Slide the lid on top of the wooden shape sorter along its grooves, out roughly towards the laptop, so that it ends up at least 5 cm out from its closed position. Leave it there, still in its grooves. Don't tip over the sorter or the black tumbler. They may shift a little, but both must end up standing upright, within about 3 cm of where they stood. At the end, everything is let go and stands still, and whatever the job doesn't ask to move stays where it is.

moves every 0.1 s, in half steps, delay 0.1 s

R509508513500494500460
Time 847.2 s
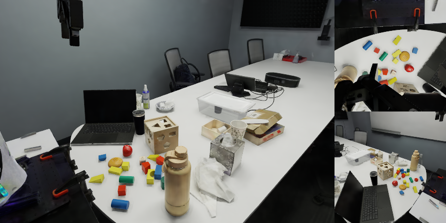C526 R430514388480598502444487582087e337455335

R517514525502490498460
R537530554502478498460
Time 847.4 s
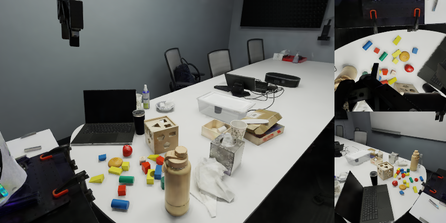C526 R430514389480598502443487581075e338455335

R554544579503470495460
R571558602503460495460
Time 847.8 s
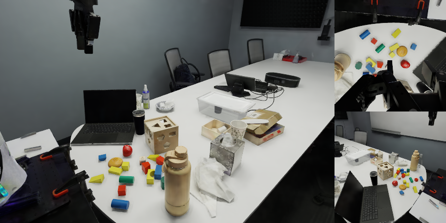C526 R437520399483599501432488572043e345451338

R590572627504450497461
R590570627504450497470
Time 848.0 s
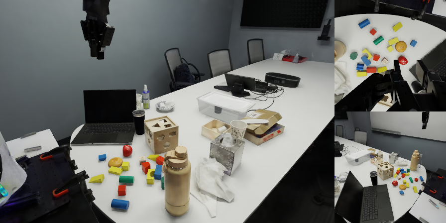C526 R442526408485599499423489563025e353449342

R592570627504450497479
R592574627505450495488
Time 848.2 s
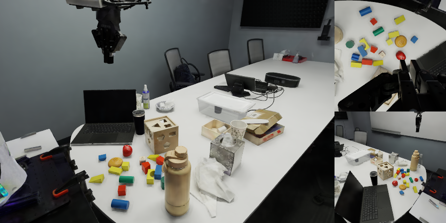C526 R448531416486599498416489553007e361446349

R592576627505450495500
R590580627505450495500
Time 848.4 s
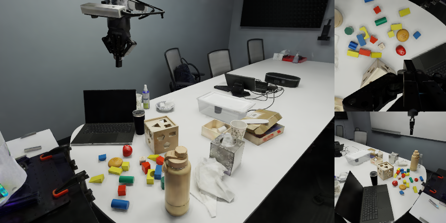C526 R455539427489599497409491539000e370446358

R590582627506450497500
R589586625506450497500
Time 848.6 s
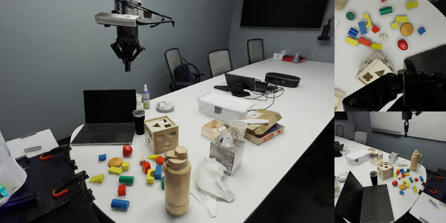C526 R460543434490599497405492531000e375446363

R589590625506450497500
R587596624505448495500
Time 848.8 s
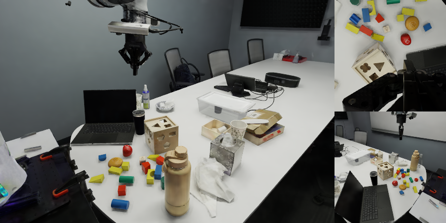C526 R465549442492600497402492519000e382448371

R585600622505448495500
R582606619505448495500
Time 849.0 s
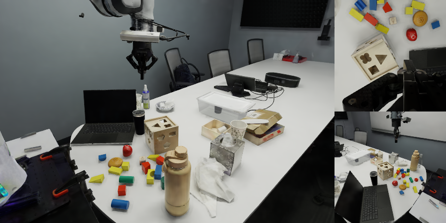C526 R471557450494600497400494506000e388451379

R582610617505450495500
R579618611505450495500
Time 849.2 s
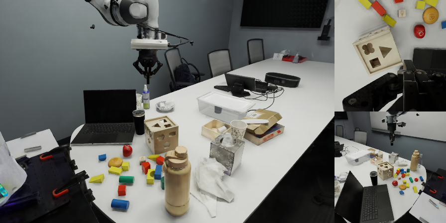C526 R476564458496600497400496493000e394455387

R576624608505450495500
R570632599506454497500
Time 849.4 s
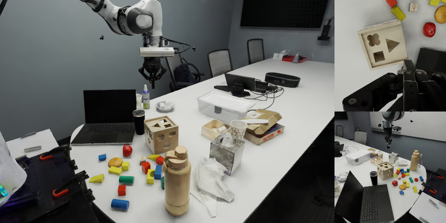C526 R480573465498600497402497481000e399460394

R568638589507456497500
R559638572506470499500
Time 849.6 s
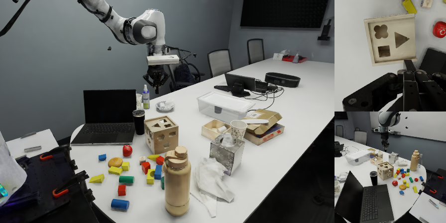C526 R484582472499600498405499469000e404466400

R552634559504482499500
R539614543504490499500
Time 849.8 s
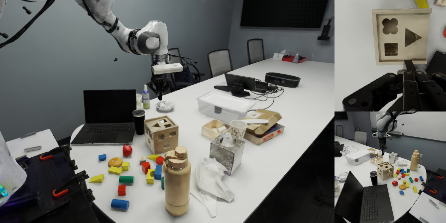C526 R488592476500600498407499463000e409473405

R531596535504494499500
R521568524
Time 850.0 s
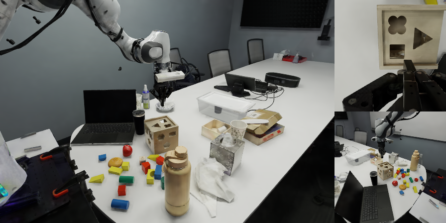C526 R490603479500600498408499461000e413480409

R516544517
R513522514
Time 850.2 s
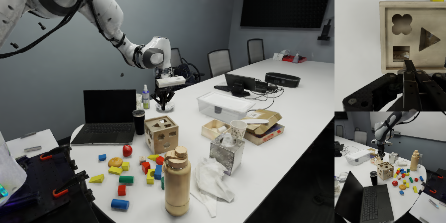C526 R491607480500600498408499461000e414483410

R510510510
R508504509
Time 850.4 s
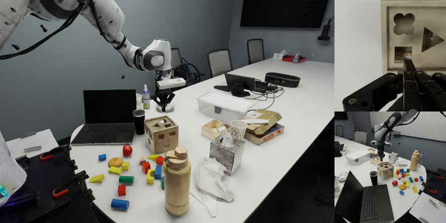C526 R491608480500600498408500461000e415484411

R507504507
R505504507
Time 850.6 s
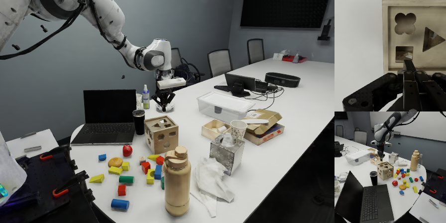C526 R491608481501600498408500461000e415485411

R505506505
R505506505
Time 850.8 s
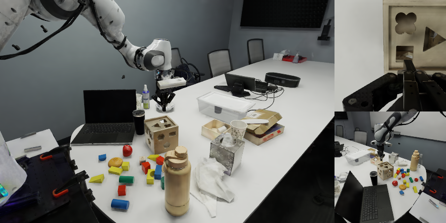C526 R491608481500600499408500460000e415485410

R503506504
R501504504
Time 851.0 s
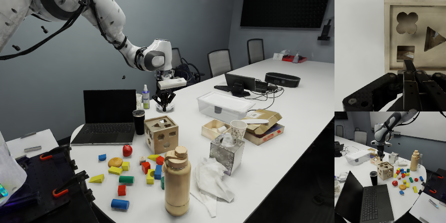C526 R492609481500600500409500459000e416485410

hold
hold
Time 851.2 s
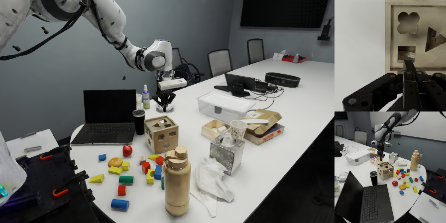C526 R492609481500600500409500459000e416485410

hold
hold
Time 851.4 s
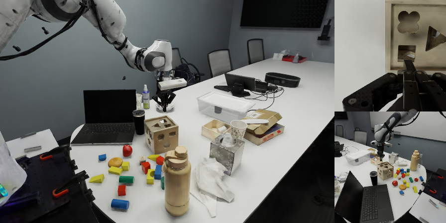C526 R492609482500600500409500459000e416486410

hold
R495518497
R489536496
R489554496
R487564496
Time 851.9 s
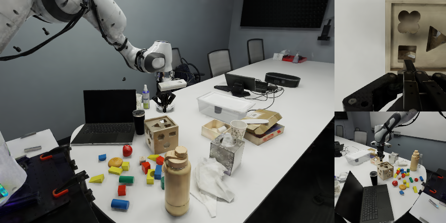C526 R492611482500600500409500459000e416487411

R489560496
R493552497
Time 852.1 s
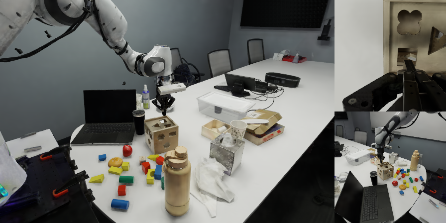C526 R491617481500600500409500459000e417489412

R496542499
R498536500
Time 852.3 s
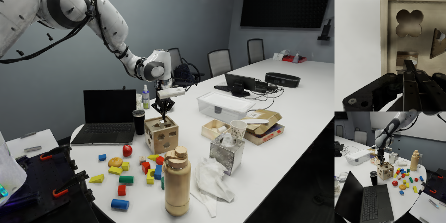C526 R490620481500600500409500459000e418491413

R500532502
R502530502
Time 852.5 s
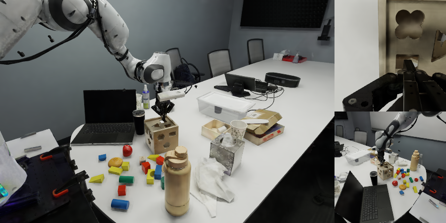C526 R490623481500600500409500459000e418492413

R495524497
R488520492
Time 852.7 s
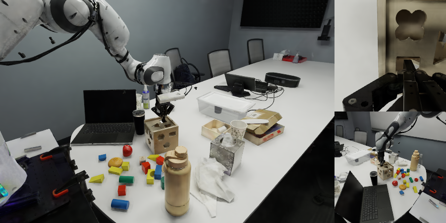C526 R490626481500600500409500459000e419494414

R477512488
R468506482
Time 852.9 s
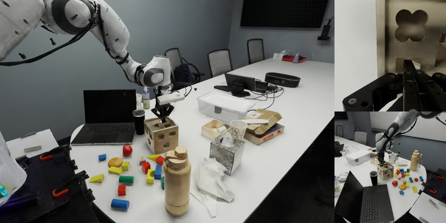C526 R490627481500600500409500459000e419494414

R461502477
R454496472
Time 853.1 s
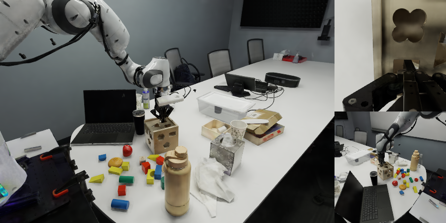C526 R488629480501600501409501459000e419494414

R449490469
R445486468
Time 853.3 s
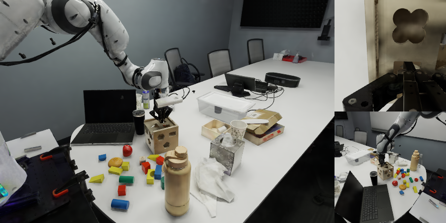C526 R487630480501600501409501458000e418494414

R445484466
R443484466
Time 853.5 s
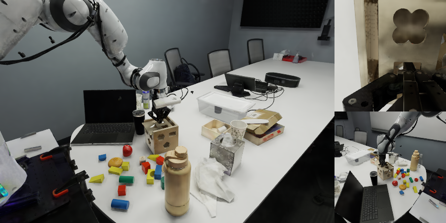C526 R485630479500600501409501458000e418492413

R443484466
R443484466
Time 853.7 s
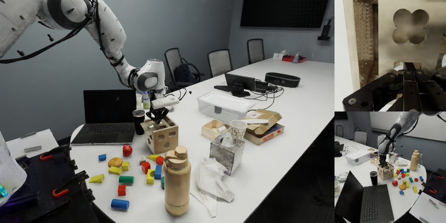C526 R482630477500600501409501458000e417490413

R445484466
R445484468
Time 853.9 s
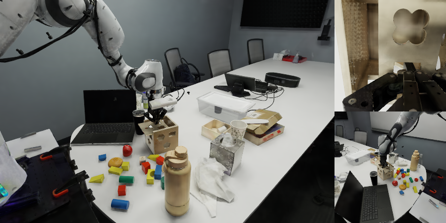C526 R480630476500600501409501458000e416489413

R452482471
R456478472
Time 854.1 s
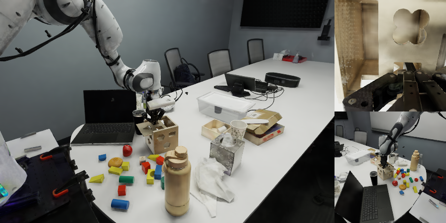C526 R477630475500600501409501458000e415487412

R463464475
R469452477
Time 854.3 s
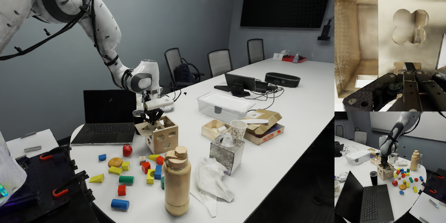C526 R476629474500600501409500458000e415486412

R472430481
R472414481
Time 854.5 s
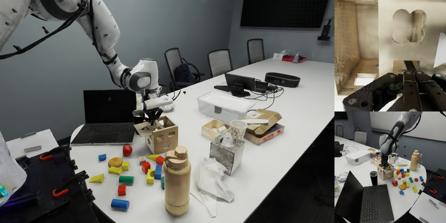C526 R475627474500600501409501458000e414484411

R473428479
R473448477494504503500
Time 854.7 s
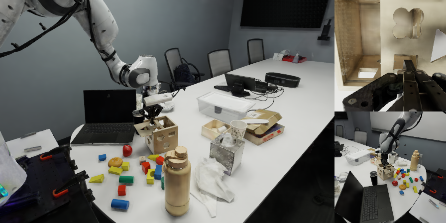C526 R475621475501600503409502458000e412480409

R473468475494504503500
R475482474493504503500
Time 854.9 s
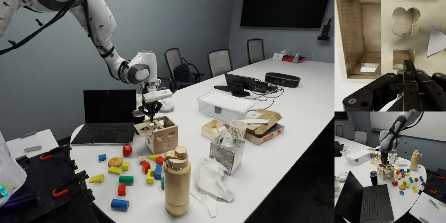C526 R475619475501600503409502458000e411479409

R475488476493504503500
R477488478494504503500
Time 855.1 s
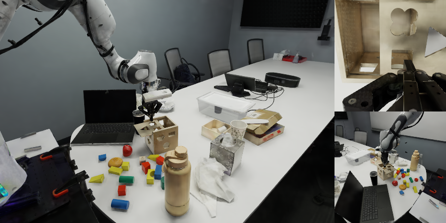C526 R474619474501600502409502458000e411478408

R482486483494504501500
R489486488
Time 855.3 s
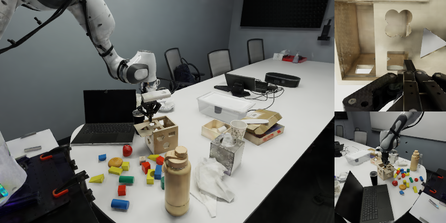C526 R473619473500600502409501459000e411477408

R495490493
R501496496
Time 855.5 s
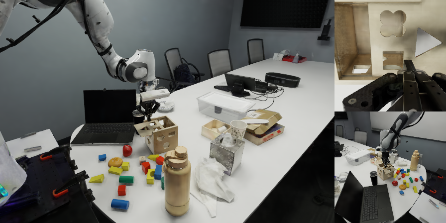C526 R471617472499600501409500460000e410476407

R505502495
R507504497
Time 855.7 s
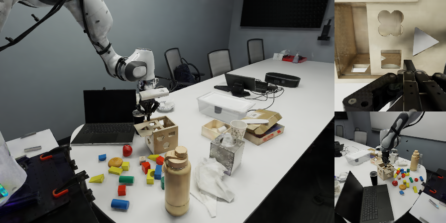C526 R471617472500600500408500460000e409476407

R506504499
R505504503
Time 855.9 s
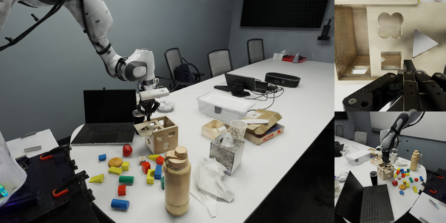C526 R471617471500600500408500460000e409475407

R503504504
R503504504
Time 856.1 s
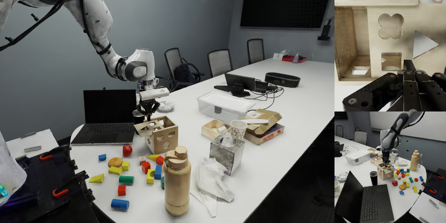C526 R471617471500600500409500460000e409475407

R503504504
R503504504
R503504504
R503464504502498500540
R503424504502500500540
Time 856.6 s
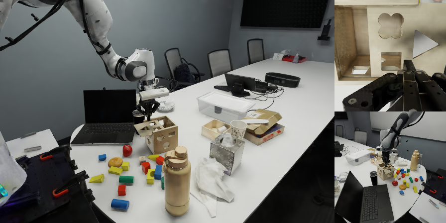C526 R471617471500600500409500460001e409475407

R502386502500500500540
R500358498500500502540
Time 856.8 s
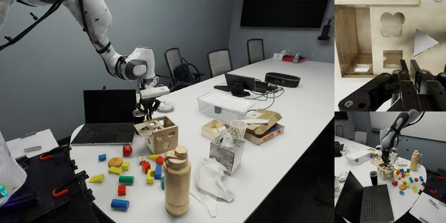C526 R472613472500600500409500460016e408474406

R495386497500500502540
R493428493500500502540
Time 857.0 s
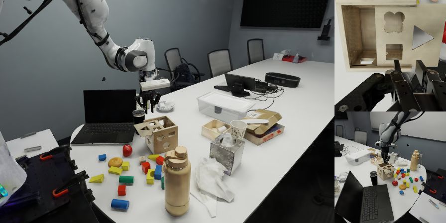C526 R473604473500600500409500460033e406470403

R490470492500498502540
R490496490498498502540
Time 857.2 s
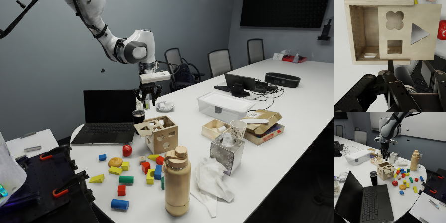C526 R473597473501600500409501460050e404467401

R490502490498498502534
R493498493500498500525
